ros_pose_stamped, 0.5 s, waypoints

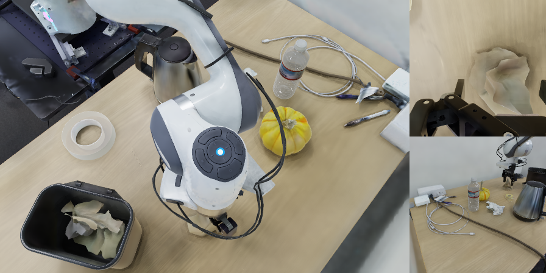R 722 -186 45, -3 0 -100, 98 -20 -3, 88. Camera 825 -312 743, -30 34 -89, 75 66 0
pose: {position: {x: 0.7223, y: -0.1856, z: 0.0445}, orientation: {x: -0.776, y: -0.631, z: 0.012, w: 0.011}}
gripper: {position: 0.0877}

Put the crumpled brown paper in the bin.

pose: {position: {x: 0.7287, y: -0.1853, z: 0.0251}, orientation: {x: -0.775, y: -0.632, z: 0.002, w: 0.004}}
gripper: {position: 0.0878}
